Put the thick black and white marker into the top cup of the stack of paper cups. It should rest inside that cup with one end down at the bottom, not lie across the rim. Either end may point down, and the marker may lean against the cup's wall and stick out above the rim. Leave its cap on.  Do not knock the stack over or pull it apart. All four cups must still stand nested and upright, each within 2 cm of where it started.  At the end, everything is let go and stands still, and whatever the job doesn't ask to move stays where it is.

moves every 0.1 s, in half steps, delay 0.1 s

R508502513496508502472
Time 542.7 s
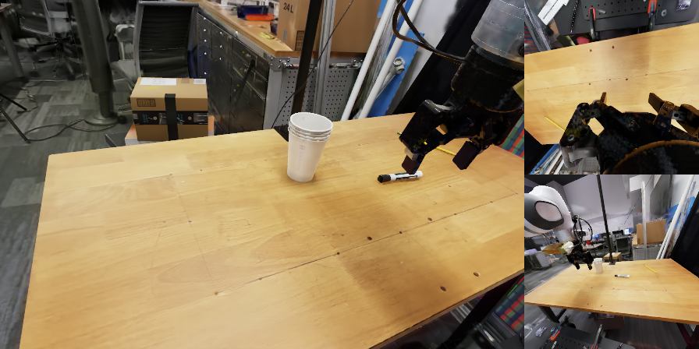C534 R566556341497599514404501472083e610456225

R516504525491516506472
R528508546484530508476
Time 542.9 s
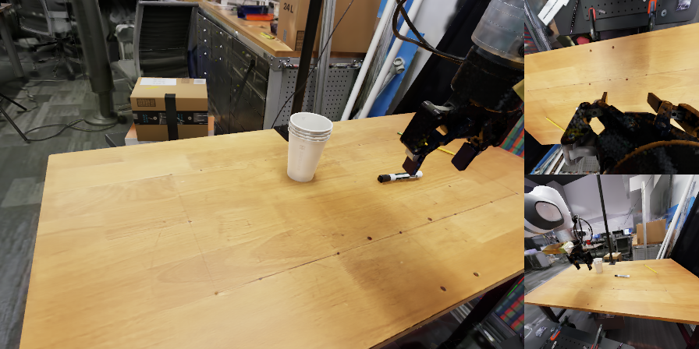C534 R567556341497599513403501474069e609455225

R535510564479540512486
R536514575475546514495
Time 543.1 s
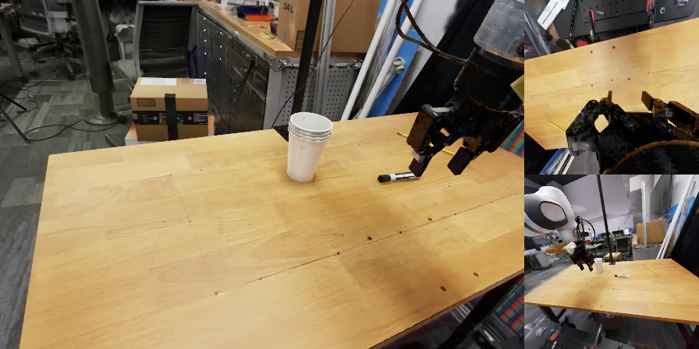C534 R570557344496599511402497483055e608454229

R536516579471548516500
R534518581469548514500
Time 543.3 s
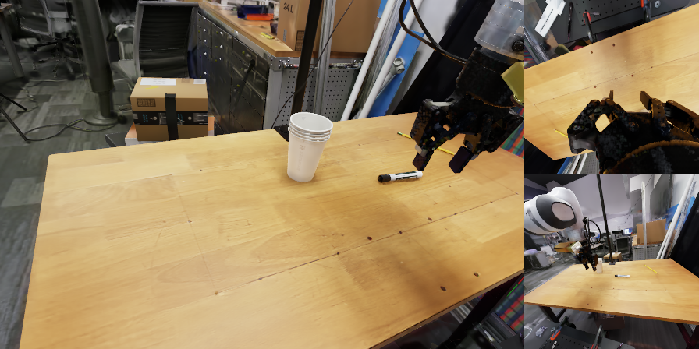C534 R573558349493600506400493494055e606451236

R534518581469550514500
R533518582469550514500
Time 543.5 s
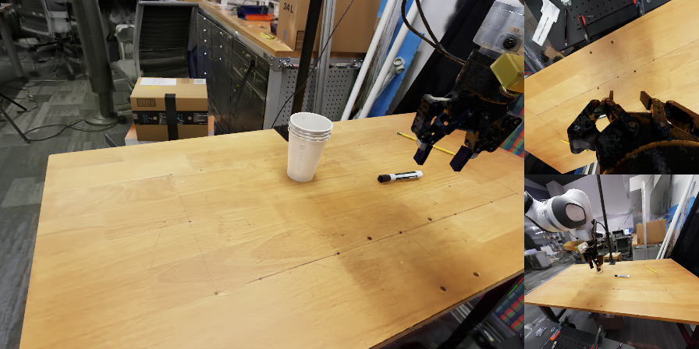C534 R576559354489599501401489507055e604450244

R532520581469550514500
R533520580469548514500
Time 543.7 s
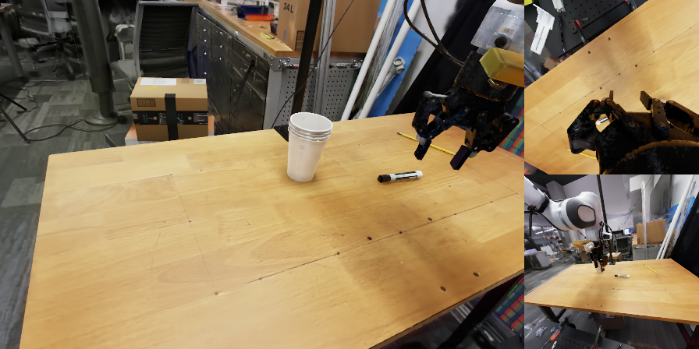C534 R579561359485599496403487520055e603449253

R534520581469548514500
R534520581469548514500
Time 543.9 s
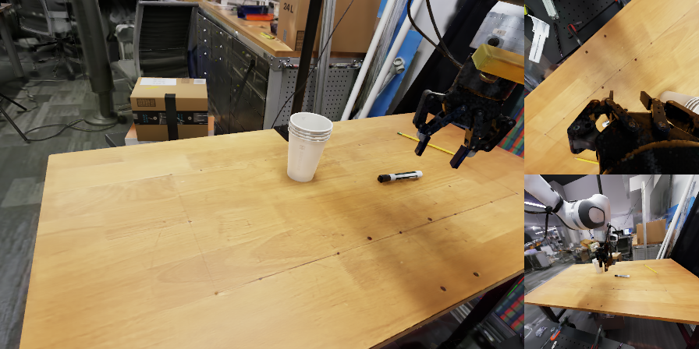C534 R582563364481598491406485532055e602449261

R533522582469548514500
R533522582471548516500
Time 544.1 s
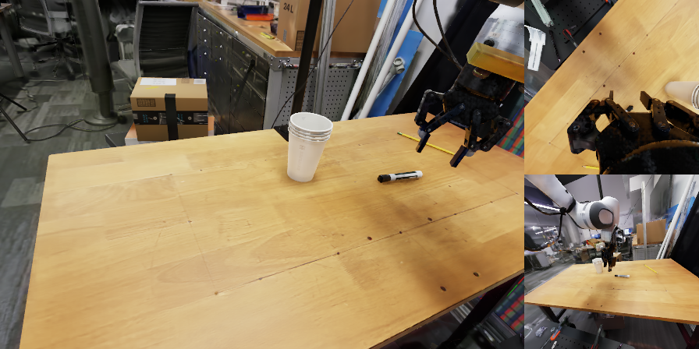C534 R585565369476596487412484544055e602450269

R533524582471548516500
R533524582471550516500
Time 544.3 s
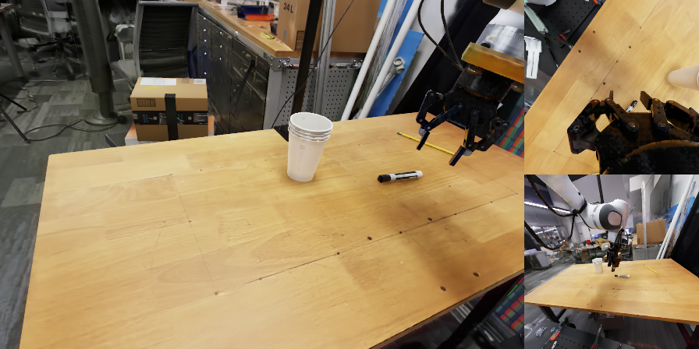C534 R588567374471594484418484555055e601451277

R533524582471550516500
R533526582471548516500
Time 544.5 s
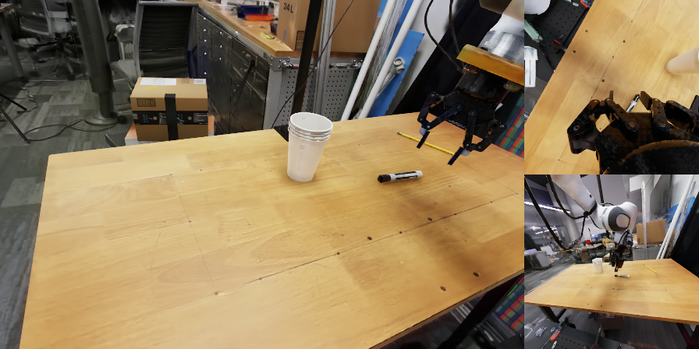C534 R591569379466592482426485566055e602454284

R533528582471548516500
R533528580471546516500
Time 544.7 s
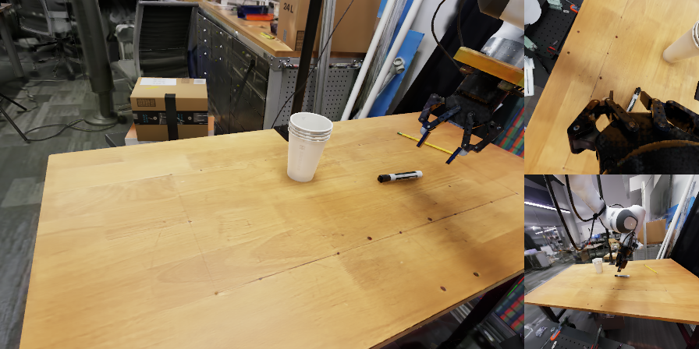C534 R594571384460590481435487575055e602457291

R529528574472544514500
R522522561479534512500
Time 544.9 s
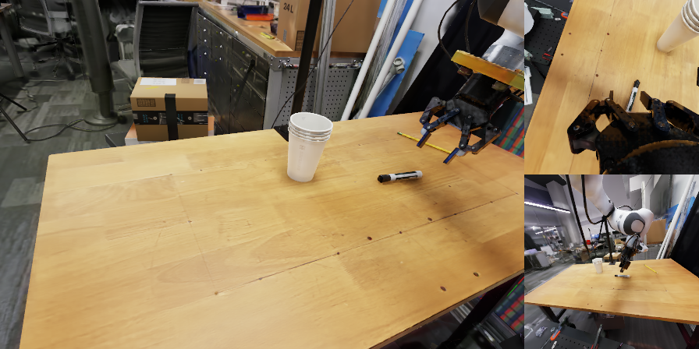C534 R597574389455587480445490583055e603460298

R516518552482530511500
R512512544484526508500
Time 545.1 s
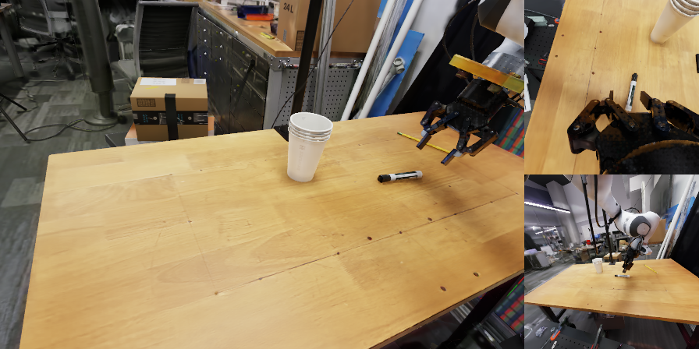C534 R599577392451585480451493587055e604463303

R508506539486522509500
R509502534487520508500
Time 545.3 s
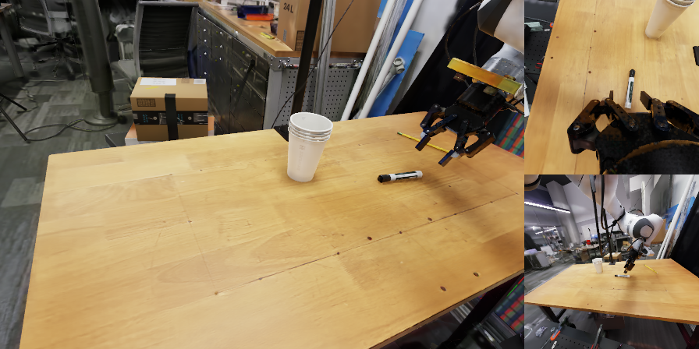C534 R599578395449584480456495590055e605465305

R507500528490516507500
R506500525491514506500
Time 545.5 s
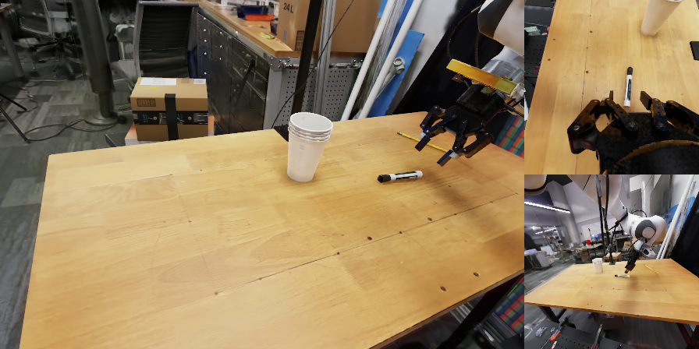C534 R600579396448583480460496591055e606467307

R505502524491514506500
R505502524491514506500
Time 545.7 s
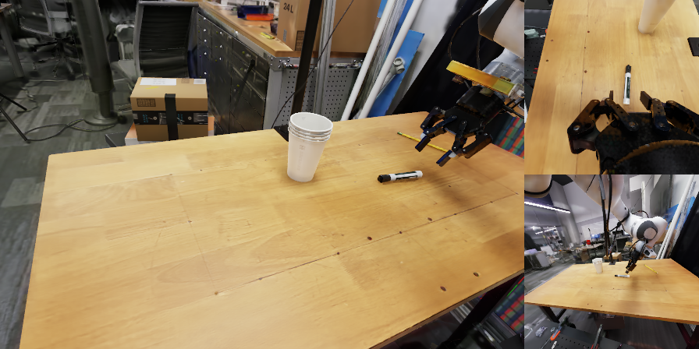C534 R601580397447582480462497592055e606468309

R504502521491514506500
R504498518492510507500
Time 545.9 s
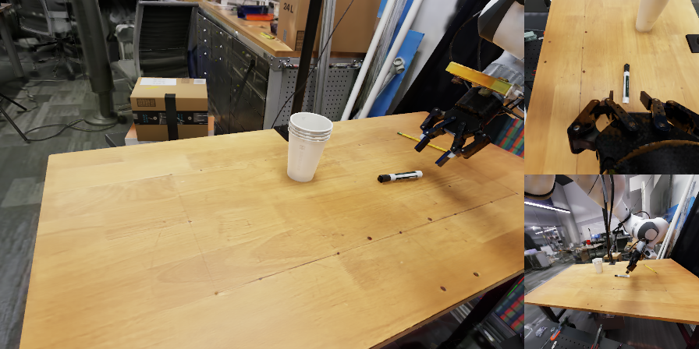C534 R601581398446582481465499594055e607469310

R502494514495508506500
R499492512496506505500
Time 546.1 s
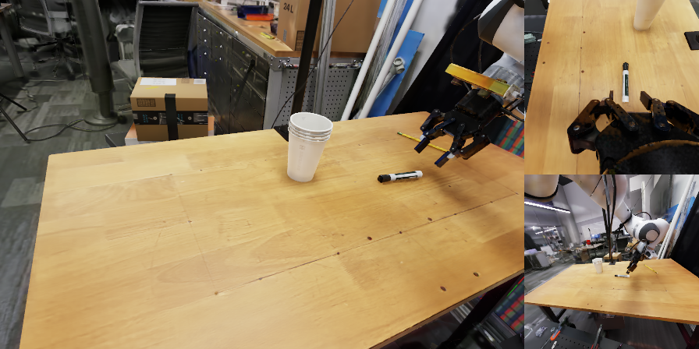C534 R602581399445581481466499594055e607470311

R498490509496504505500
R497488508498504503500
